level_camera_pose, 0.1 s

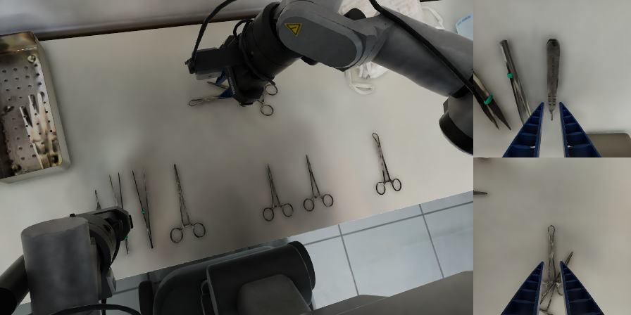R 90 642 265, -31 95 -6, -28 -3 96, 22. L -135 689 18, -6 96 26, -97 1 -25, 21. Camera 703, 18 97 19, 98 -18 0
R523661316469595494472497596022 L466672255494596526403501475021

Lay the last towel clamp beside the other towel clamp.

R522662316469595494472497596023 L466671255494596526403501475022
